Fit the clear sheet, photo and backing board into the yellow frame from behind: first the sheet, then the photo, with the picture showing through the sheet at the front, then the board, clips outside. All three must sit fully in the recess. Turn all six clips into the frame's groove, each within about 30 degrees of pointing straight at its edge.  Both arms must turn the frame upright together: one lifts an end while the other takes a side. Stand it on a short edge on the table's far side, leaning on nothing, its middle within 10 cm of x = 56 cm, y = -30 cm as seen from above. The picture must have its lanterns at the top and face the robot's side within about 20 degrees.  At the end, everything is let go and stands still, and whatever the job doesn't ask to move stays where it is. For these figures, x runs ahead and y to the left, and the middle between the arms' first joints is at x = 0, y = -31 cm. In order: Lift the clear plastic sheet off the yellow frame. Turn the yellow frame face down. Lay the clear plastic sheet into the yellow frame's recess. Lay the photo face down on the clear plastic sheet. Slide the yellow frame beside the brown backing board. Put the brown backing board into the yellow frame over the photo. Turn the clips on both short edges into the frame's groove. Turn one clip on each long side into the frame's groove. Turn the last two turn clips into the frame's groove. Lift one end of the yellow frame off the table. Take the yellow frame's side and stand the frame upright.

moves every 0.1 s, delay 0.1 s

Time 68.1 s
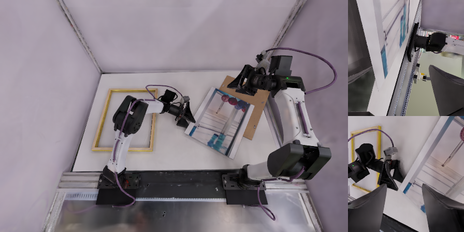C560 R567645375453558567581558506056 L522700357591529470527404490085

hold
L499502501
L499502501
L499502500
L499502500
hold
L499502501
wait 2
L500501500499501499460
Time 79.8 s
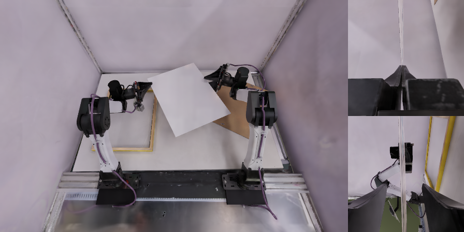C560 R539670408405500532500600499056 L465669402598499522501600501001

R500497500501500500460
R501497500501500500460
R500498500500500500482
R500497500501500500489
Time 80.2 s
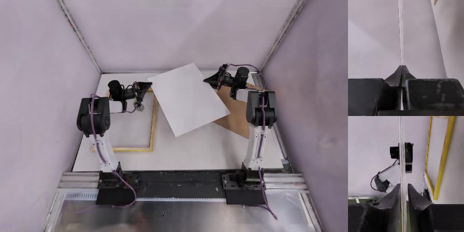C560 R539669408405500532500600499007 L465669402598498522501600501001

hold
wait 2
L500500500500500500540
L500499500500500500540
L487497493500493500536
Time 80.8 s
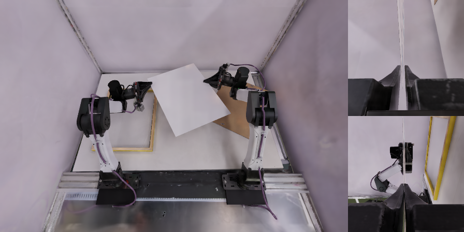C560 R539669408405500532500600500001 L465669402598498522501600501023

L475494487499487500505
L467488484490479498500
L463476485482475496500
R488516493499504499500 L466470491474473494500
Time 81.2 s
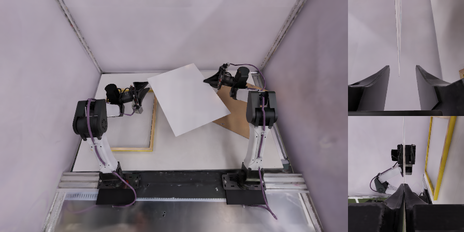C560 R539669408405500532500600500001 L459669399594499533502600497043

R476533486499509497500 L469476494465473491500
R461544479499512495500 L469491495458472488500
R451549476499514494500 L468504495452471486500
R446539480501514494500 L465511496451470485500
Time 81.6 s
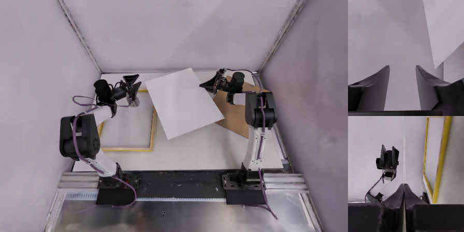C560 R532675403407503537502600497001 L451654397584503555511597479043

R445529482503515494500 L464509496452470484500
R446518484504515494500 L461509497456468483500
R446513485504516494500 L460511496459467481500
R446512485504516494500 L458520495463465479500
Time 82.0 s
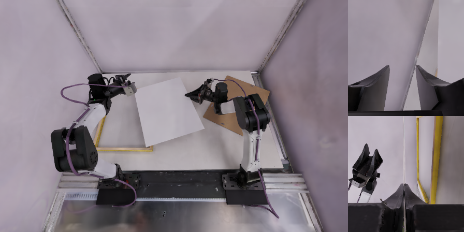C560 R512683395411509544507600495001 L442652399566518573532581451043

R447514485503516495500 L456523496466464478500
R448517485502516494500 L454524498471462477500
R450519486501516494500 L453521501476460477500
R451518486500516494500 L453521503479460477500
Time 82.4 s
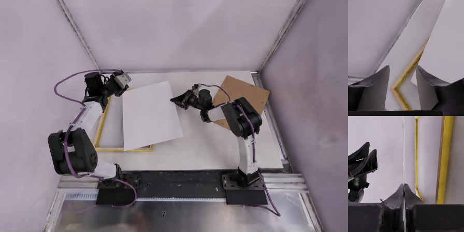C560 R491684387415512552511599497001 L430659399544533584563556445043

R451519486500517494500 L452524505480459477500
R459519491499516494500 L451527506480459477500
R466519496499515495500 L451528505480459477500
R477520503498513495500 L452527504481459477500
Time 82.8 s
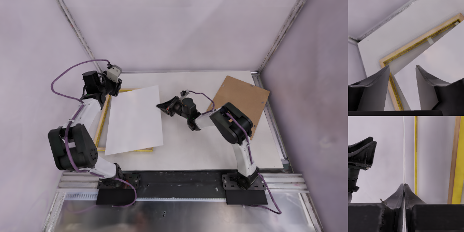C560 R472684378421513559515599498001 L416665401518544588588533466043

R486525506497512495500 L453526502482458477500
R493531507495509494500 L459523501484463480500
R496535506495507494500 L466521499486468482500
R498536504494505494500 L475516497489475486500
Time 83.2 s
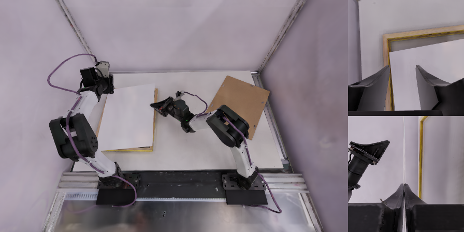C560 R466681379426511566515599500001 L403672404496557582599512496043

R499534503495503495500 L481513496491479488500
R501533502495503495500 L487509496494485491500
R501531502496502496500 L490506497496489493500
R501531502496502496500 L493504497497492495500
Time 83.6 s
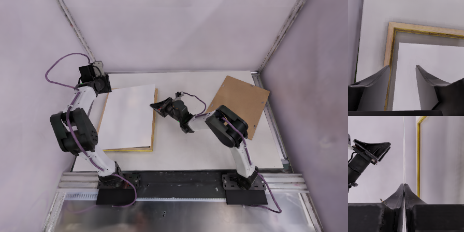C560 R466682379427513568516599498001 L398676404488565575599503514043

R501531501495501496500 L496501498498495497500
R501527501496501496500 L497500499499496498500
R500516500498501498500 L498499500500497498500
R500504500
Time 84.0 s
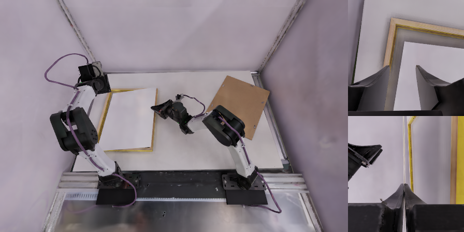C560 R466690379429518568519598495001 L397677404486567573598501518043

hold
R500498500
R500498500
R500498500
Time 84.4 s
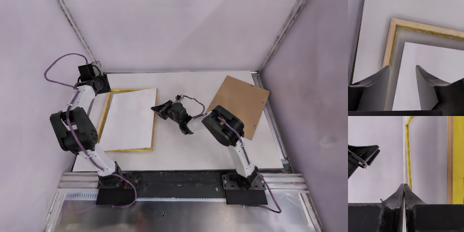C560 R466691379429518568520598494001 L396676404486567573598499519043

R500498500
hold
R500498500
R500498500
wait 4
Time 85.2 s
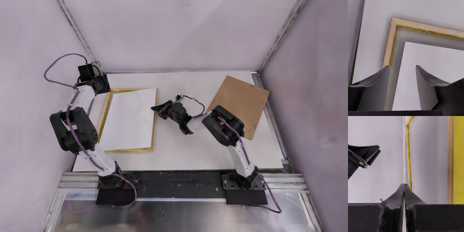C560 R466690379429518568520598494001 L396676404486567573598499520043

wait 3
R496505505
R491509510
R487513516501500500500
R485516518502500500500
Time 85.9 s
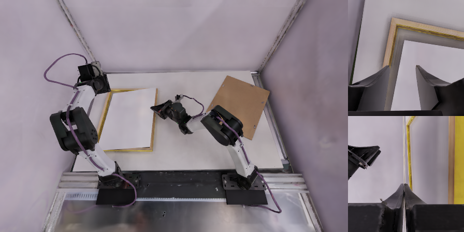C560 R465691381429517568519598495001 L396676404486567573598499520043

R487515517
R489511515
R492505513503500500500
R493502511503500500500
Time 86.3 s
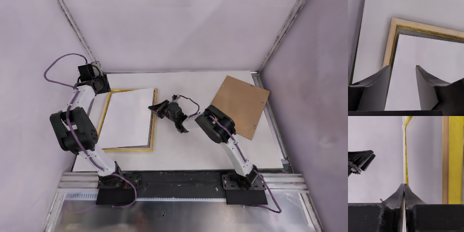C560 R460696385429517568519598495001 L396676404486567573598499520043

R495503509
R495504509
R497505508503500499500
R498506507503499499500
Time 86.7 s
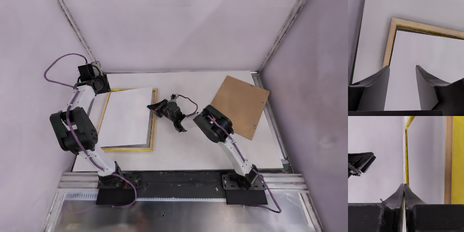C560 R458697387429515569518598496001 L396676404486567573598499520043

R499508505503499498500
R500508504503499498500
R499507503504499498500
R499506503504499498500
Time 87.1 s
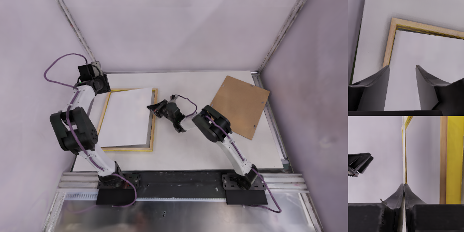C560 R458699387429515569518598497001 L396676404486567573598499520043

R499506502504499498500
R500506502503499497500
R501506502502499497500
R501505503502499497500
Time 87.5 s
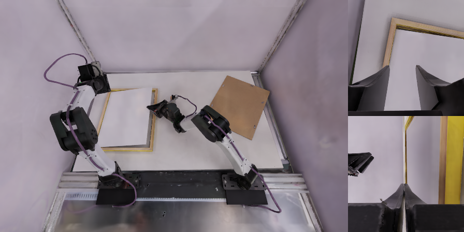C560 R458700387429513569517599498001 L396676404486567573598499520043

R500504502502499497500
R500504502502499498500
R500504502
R500502502
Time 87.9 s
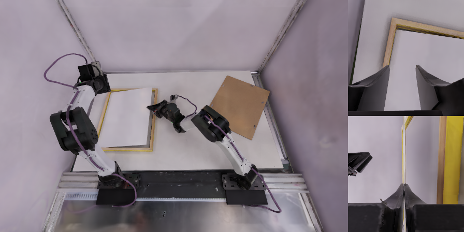C560 R458700387429514569518598500001 L396676404486567573598499520043

hold
hold
hold
hold
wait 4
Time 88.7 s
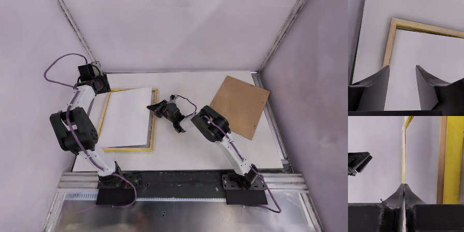C560 R458700388428513569518598500001 L396676404486567573598499520043

R501502500
R501502500
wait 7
R498493499500500497540
R496485499500501494540
R494480499499501489540
R492471499499501486518
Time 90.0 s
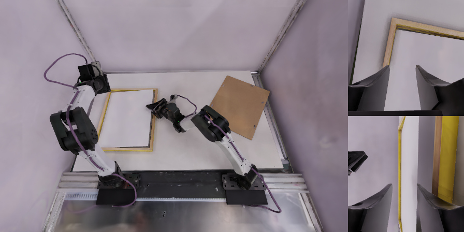C560 R458702388428516568523597501040 L396676404486567573598499520043

R491474498499501480515
R493477499499502477507
R492480497499503475500
R493483494499503474500
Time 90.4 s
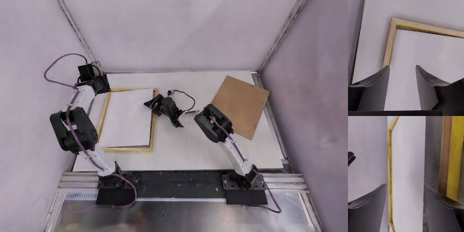C560 R456700390432530567541591501056 L396676404486567573598499520043

R495485493499503473500
R497486493499503473500
R500486494500503474500
R502490494500504475500
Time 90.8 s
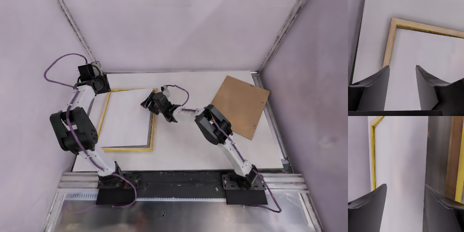C560 R453699390441545567563578502056 L396676404486567573598499520043

R505500493498504476500
R506510492497505476500
R507519491496505476500
R509523491496505475500
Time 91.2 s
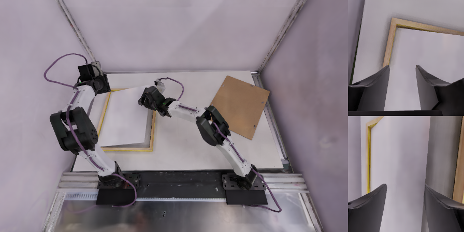C560 R451693391450553569576565505056 L396676404486567573598499520043

R512519490496504477500
R514513490497504480500
R516507490498504483500
R517504491498504484500
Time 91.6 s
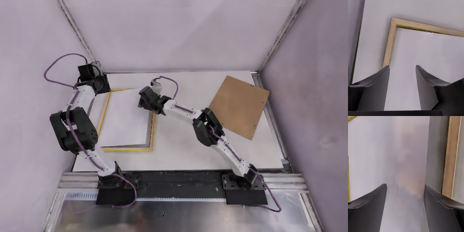C560 R453698390461563567587550503056 L396676404486567573598499520043

R514492492499504491500
R512481492499504497500
R509470491499504503500
R508457492500504508500
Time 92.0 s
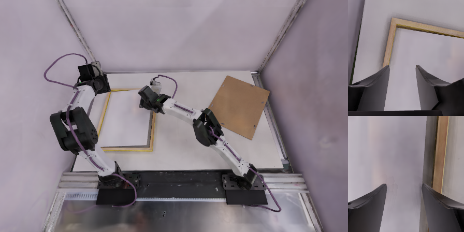C560 R456699390466567567590543503056 L396676404486567573598499520043

R522449491500504508500
R534440493501504508500
R549440499500505507500
R556445506500506507500
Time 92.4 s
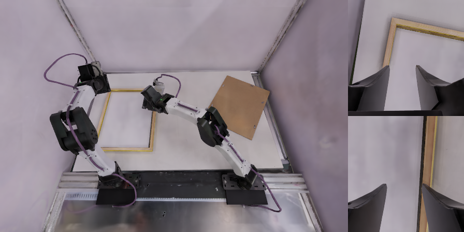C560 R462695386467569564591542502056 L396676404486567573598499520043

R563461508498508503500
R567479506494508499500
R567491504491509495500
R570499500488509493500
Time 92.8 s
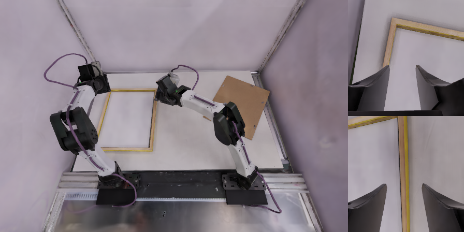C560 R481686391471570565590543495056 L396676404486567573598499520043

R573502497487509491500
R576502495486509490500
R576499494487509490500
R575498494487509491500
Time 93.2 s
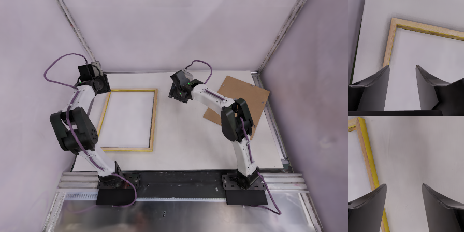C560 R502690395483579558593533483056 L396676404486567573598499520043

R575499492486509490500 L495511490496503500500
R575499491486509490500 L490521481491505500500
R575499491486509490500 L486531472487507499500
R573498493486509490500 L486540465483508498500
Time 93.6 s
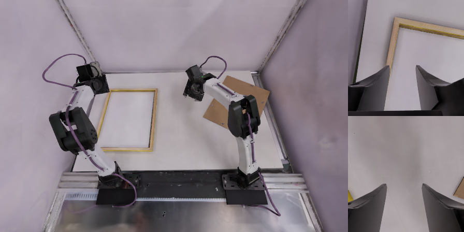C560 R525694398495587549594521472056 L393677402485567572598501519043

R571498496487509490500 L491548461481510497500
R569500498487509489500 L495553459479511496500
R559517495486508490500 L497554457478512495500
R551532490486507490500 L497551457478512495500
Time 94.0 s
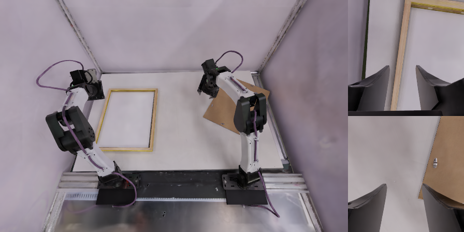C560 R547693401505591541592512463056 L386685395488576564599504513043

R532538487489505492500 L498546459480511495500
R518536487492504494500 L500542461482511495500
R508530488495503495500 L504535467485509495500
R504524492498504496500 L507530472487508495500
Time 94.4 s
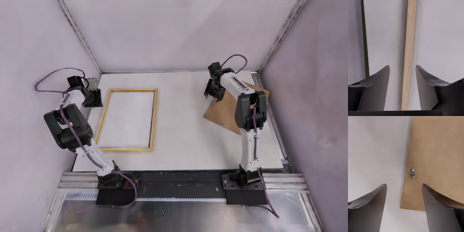C560 R556703400510594532592503460056 L382695387493585553600505506043

R504515494499504497500 L510523478490506495500
R504508494499504497500 L511519482492504495500
R503504494499504497500 L511515484493503495500
R504504493498504497500 L511514485494502495500
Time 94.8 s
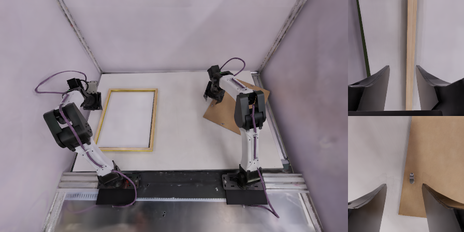C560 R556706400510594532592503461056 L381698384495587549600505501043

R504504492498504496500 L511514485494502494500
R504504492498504496500 L511514486494502494500
R504504492498504497500 L510513487495501495500
R503504492498504498500 L508510491496501496500
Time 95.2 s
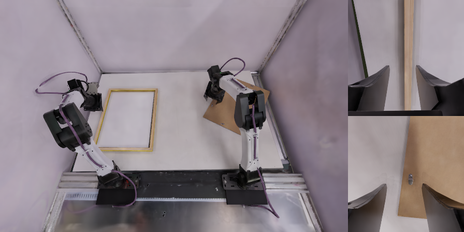C560 R557707400512594532592502460056 L382700382498588547600503500043

R502501494498503499500 L505505495
R500499497
R499498498 L500498501
R499497499 L499498502
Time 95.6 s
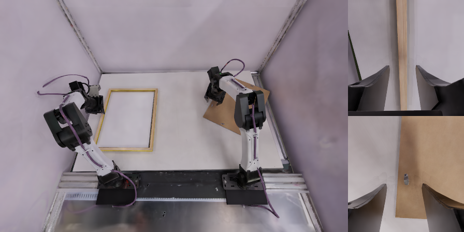C560 R558708399515594530590499457056 L384702380501590543600500499043

R498497500 L498498502
R498497501 L498498502
R498497502 L498498502
R498497503 L498498502
